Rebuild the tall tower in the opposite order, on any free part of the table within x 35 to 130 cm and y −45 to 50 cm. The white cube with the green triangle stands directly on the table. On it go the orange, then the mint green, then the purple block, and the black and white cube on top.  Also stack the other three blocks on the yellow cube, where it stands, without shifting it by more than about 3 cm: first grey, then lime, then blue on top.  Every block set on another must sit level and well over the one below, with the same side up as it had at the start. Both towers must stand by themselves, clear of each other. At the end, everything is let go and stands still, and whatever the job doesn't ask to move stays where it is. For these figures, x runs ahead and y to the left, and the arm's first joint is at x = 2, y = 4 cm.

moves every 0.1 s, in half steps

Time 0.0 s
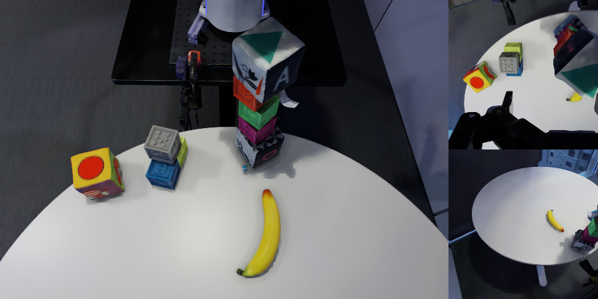C563 R502558336485598486596510472088e516480465

R510504496503484498500
R519510493504470495500
R529514489507456493500
R537518484508450490500
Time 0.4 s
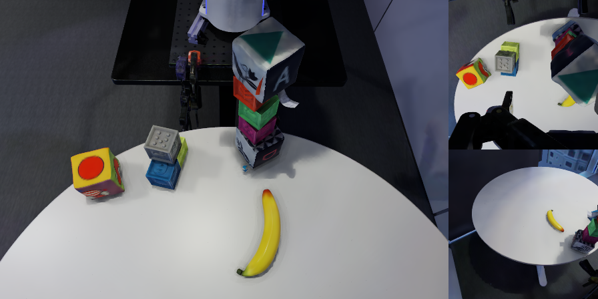C563 R504559336488598487598510485088e514479464

R540520482508446490500
R541520479508446490500
R541518479509446492500
R538516478511446491500
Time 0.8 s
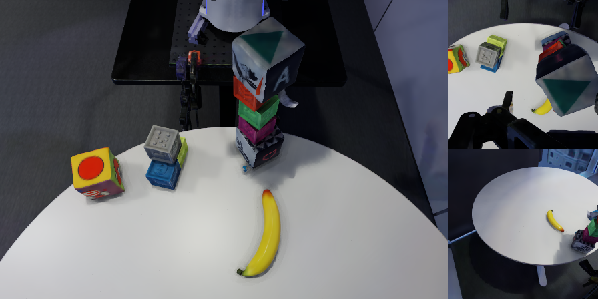C563 R508563335494599490599507512088e508476460

R538516478512446493500
R537516477512446493500
R535516476511446495500
R531516478510450496500
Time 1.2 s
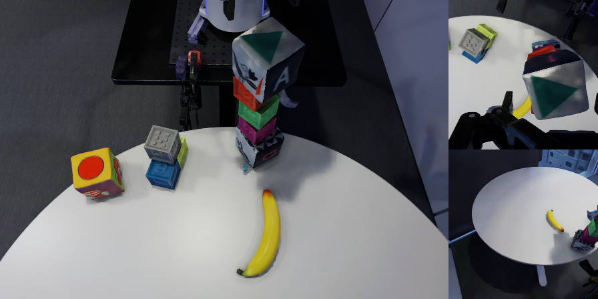C563 R513566333498600495592504538088e504473454

R525512480507460496500
R519512481505470497500
R514510484505478497500
R512510485503482498500
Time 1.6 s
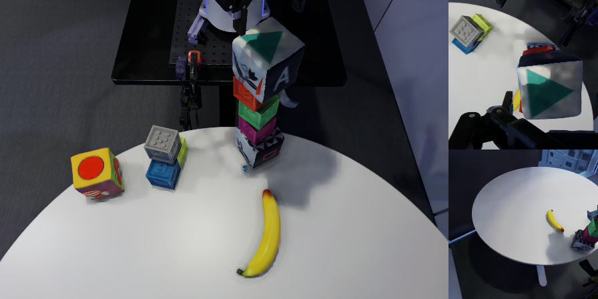C563 R515569332499600498586501551088e502471449

R512510485503484498500
R512510485503486498500
R509506487502488499500
R506500487502492499500
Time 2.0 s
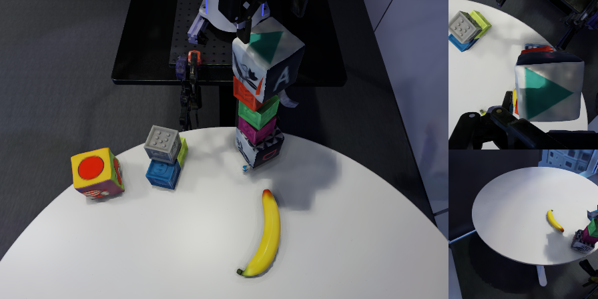C563 R516571332499600500583500556088e502470447

R504496488
R504494488
R504494488
R504494491
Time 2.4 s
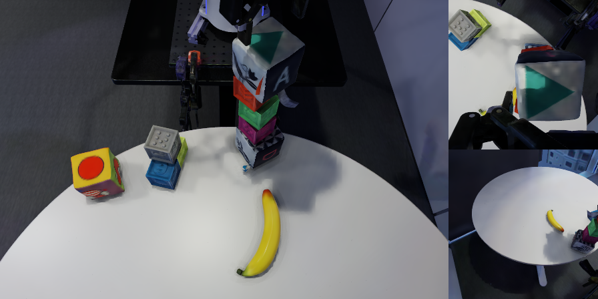C563 R516571331500600500582500557088e502469446

R504494491
R501496494
hold
hold
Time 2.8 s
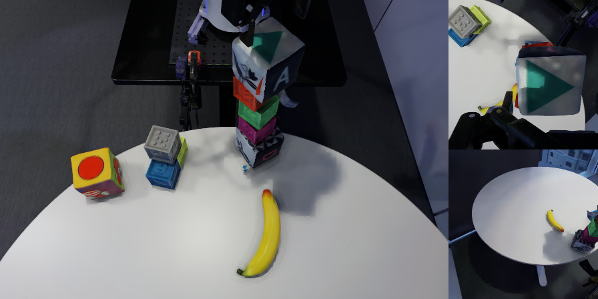C563 R517571330500600500582500557088e502469445

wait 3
R498510501
R498520501
R498534501
R498546501
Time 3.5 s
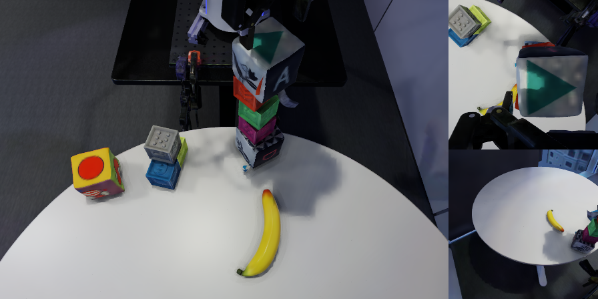C563 R517572330500600501582499557088e502469443

R499550503
R498546504
R499538506
R498532504
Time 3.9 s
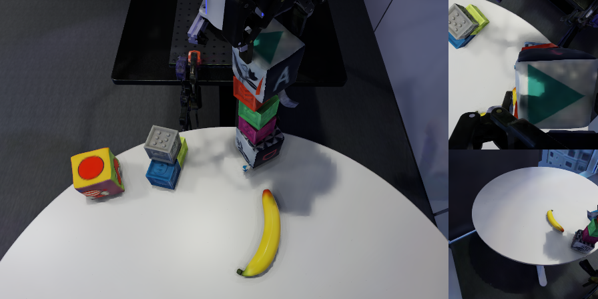C563 R517578330500600501582499558088e502467440

R499528506
R499528506
R497528507
R497524507
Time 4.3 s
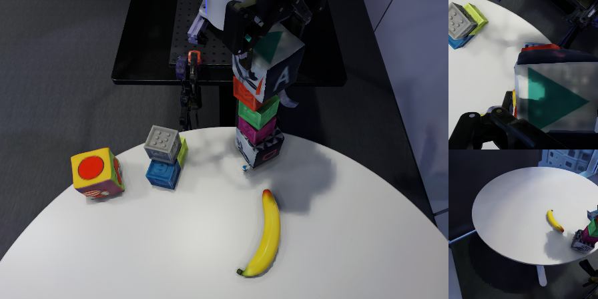C563 R517581330500600501582499558088e503467439

R497518507
R498512504
R498508504
R498506504
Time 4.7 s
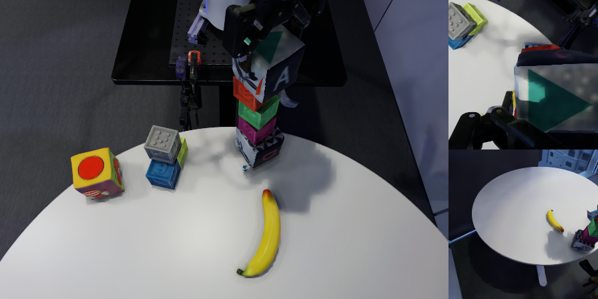C563 R517582330500600501582499557088e503467438

R499506506
R498504504
R498500504
R497498502
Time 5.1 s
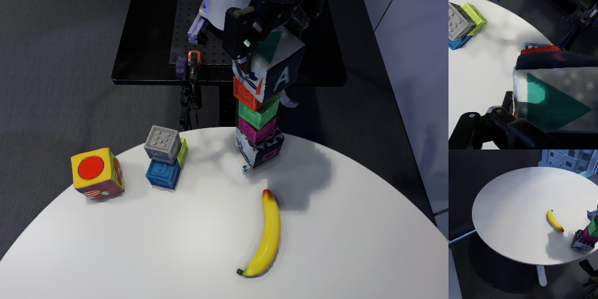C563 R517583330500600501582499557088e503467438

R498496501
R498496501
R498496501
R499496503
R499496503
R499496503
R499496503
R499496503
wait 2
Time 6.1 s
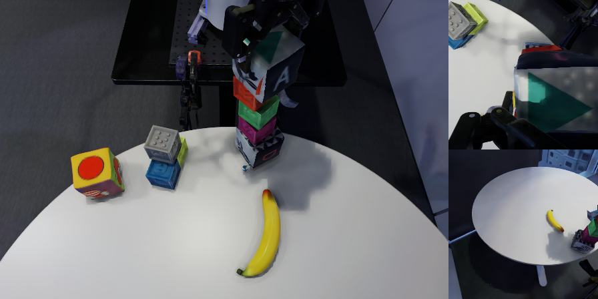C563 R517583330500600500582500558088e503467439

hold
hold
hold
hold
hold
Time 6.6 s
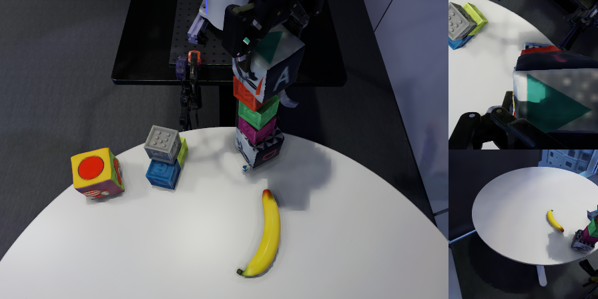C563 R517583331500600500582500558088e502467439

R500500500500502500460
R500500500500502500460
R500500500500502500460
R500500500500502500460
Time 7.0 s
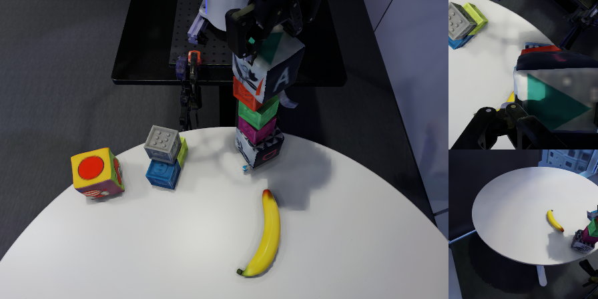C563 R517583330500600500582500558068e502467439

R500502500500502500460
R500502500500502500460
R500502500500502500460
hold
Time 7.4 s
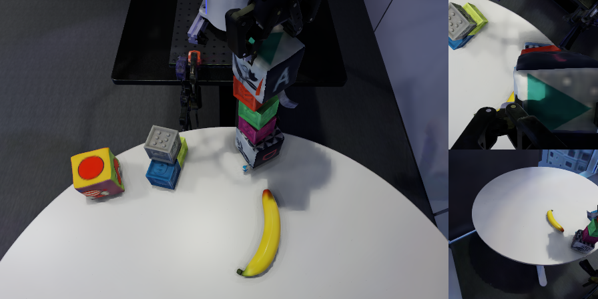C563 R517583330500600500582500557068e502467439

hold
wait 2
R505468497
R510434494
R535428476
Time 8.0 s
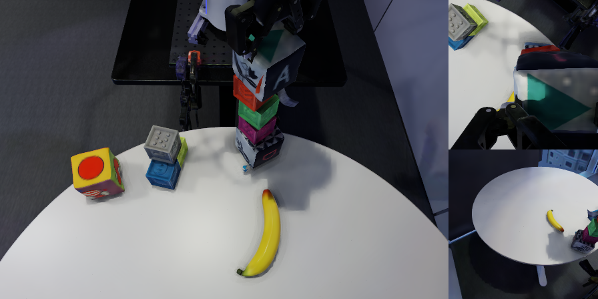C563 R517580330500600500582500557068e502467440

R560430460
R584446450
R581468459
R587492455508498497490
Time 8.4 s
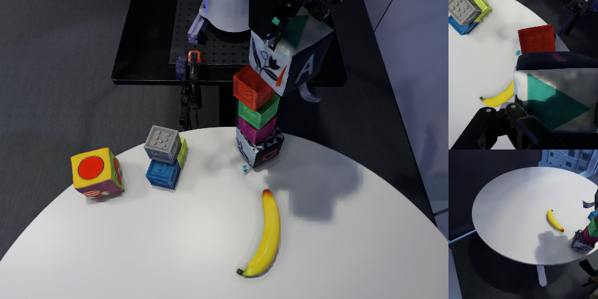C563 R523572325498600496582504557068e503467440

R592512447510498496490
R603522438510500494490
R594524443510500494490
R595538441507500493490
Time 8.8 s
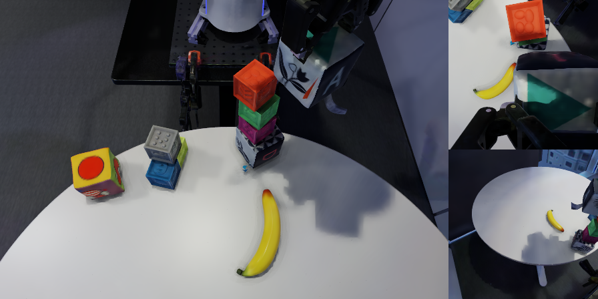C563 R532573320497600497582504557068e505466432

R592550440507500493490
R598560438506500494490
R586554449506500494490
R582564451506500494490
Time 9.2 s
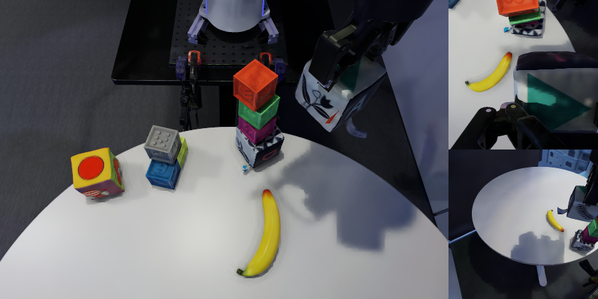C563 R541579314497600498582504557068e509464421

R579574453505500492490
R579584453505500492490
R570574461506500494490
R566582466506500494490
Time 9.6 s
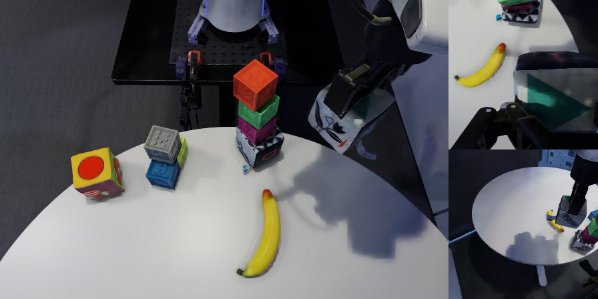C563 R547588310497600498582503557068e512465410

R561588466506500494490
R560598465506500494490
R553584472504500495490
R549592472504502495490
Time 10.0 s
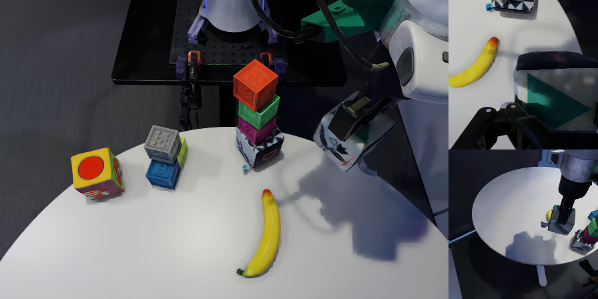C563 R551599308499600498582502557068e515467400

R547596473
R545606474
R540592477
R537598479
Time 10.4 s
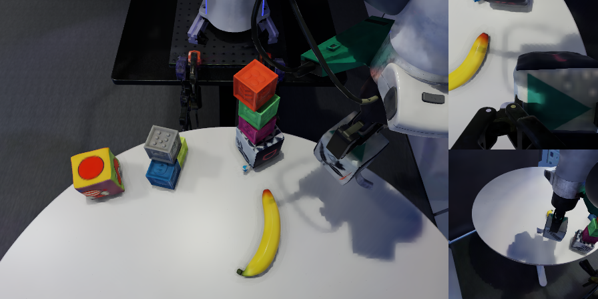C563 R554611306500600499583501556068e518470390

R534602479
R532610480
R529596482
R525596484
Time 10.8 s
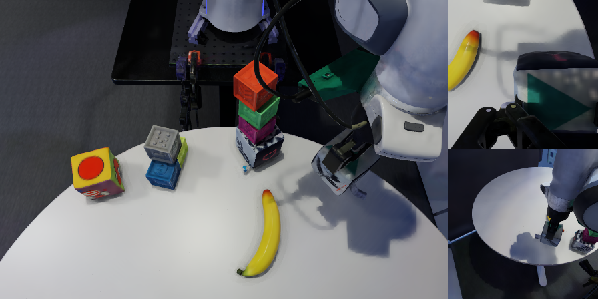C563 R556622305500600499583500556068e521475381

R523590483
R521584484
R518572487
R515564486
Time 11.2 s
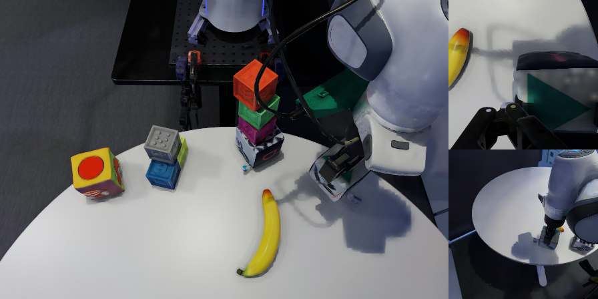C563 R557631305501600499583500556068e523479375

R513558487
R511554488
R511550488
R512548490
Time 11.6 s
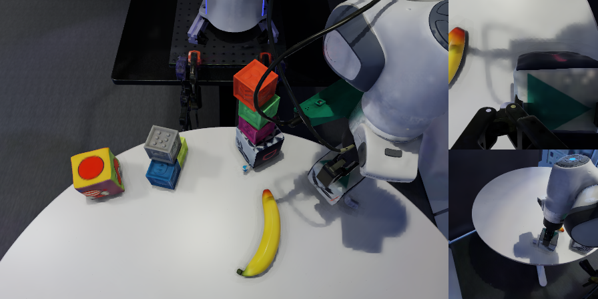C563 R558635304501600500583500556068e525481371

R511546491
R511544491
R511542491
R511540491
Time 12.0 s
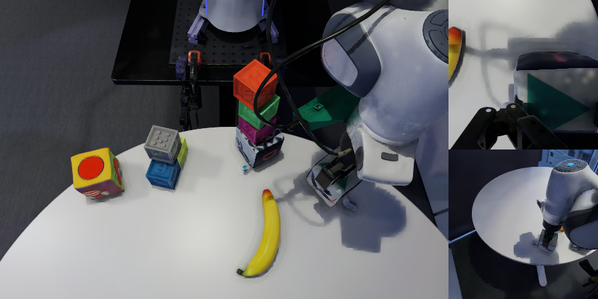C563 R558637304501600500583499556068e525483370

R511536491
R509532492
R509530492
R509528492
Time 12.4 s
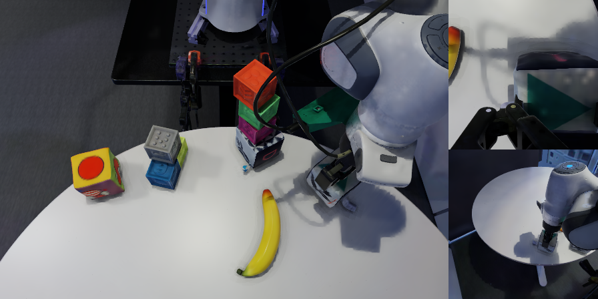C563 R558638304501600500583500556068e526484369

R509528492
R509528492
R508526495
R507520496
R502512496
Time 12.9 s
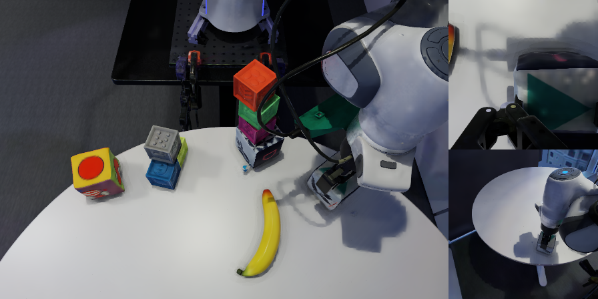C563 R559642303500600500582500557068e527486367

hold
R499494498
R498492501
R498494504
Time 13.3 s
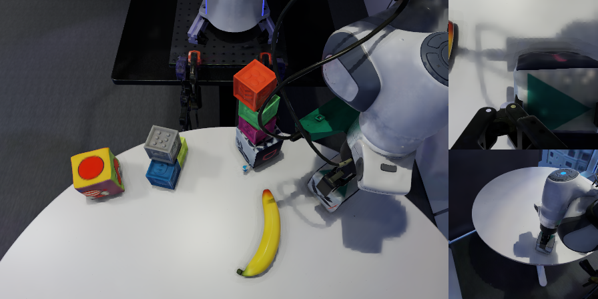C563 R559642302500600500582500557068e528487366

R498494504
R498494504
R498494504
R498494504
R498494504
R498494504
R498494504
R498494504
R496494505
R497496507
R497498507
R497498507
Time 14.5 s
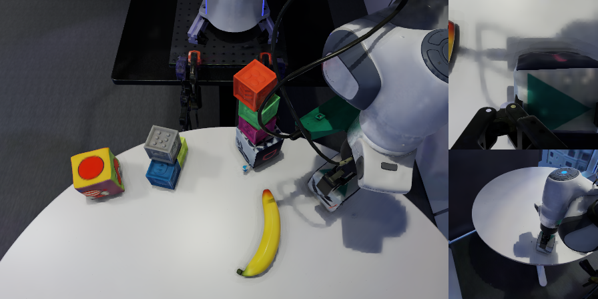C563 R559642303500600499582500557068e527486366

R498500504
hold
hold
hold
hold
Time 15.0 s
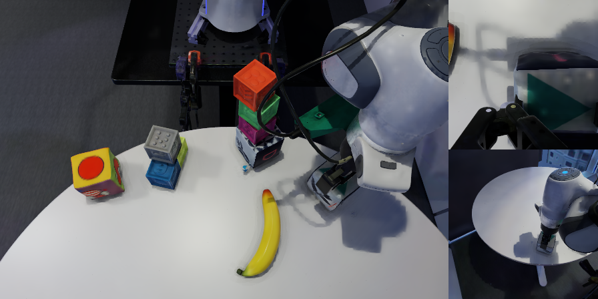C563 R559642303500600500582500557068e527486367

R500500500501500502521
R500500500501500502521
R502500499500500500521
R501500497500500500513
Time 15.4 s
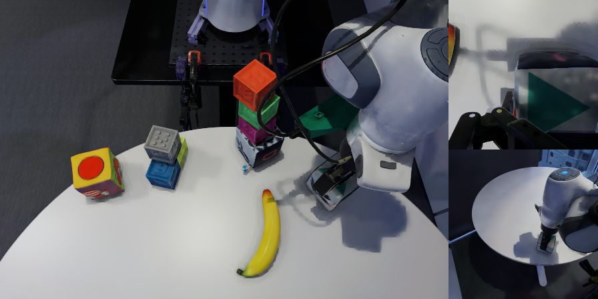C563 R559642303500600500582500557088e527486367

hold
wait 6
R501464497
R501428497
R485386510500496500500
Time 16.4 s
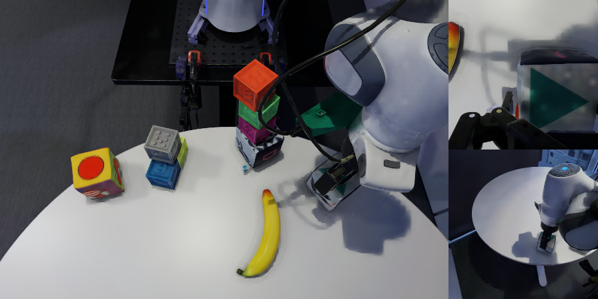C563 R558638303499600500582501557088e526483370

R470356524500494500500
R446348546501490497500
R427352565501486497500
R415364579501486494500
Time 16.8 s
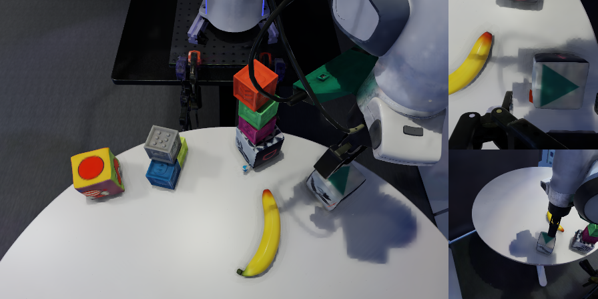C563 R550617305497600500580502560088e519473385

R412374586500486493500
R411384589500486493500
R411388589500486493500
R409394588499488491500
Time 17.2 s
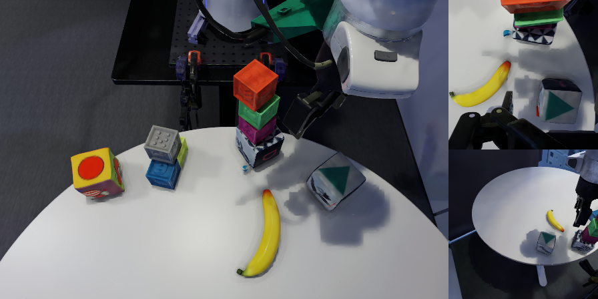C563 R535599315496600501577502564088e512465408

R406398587498488489500
R417422578498488489500
R434446567495490489500
R454468555495490489500
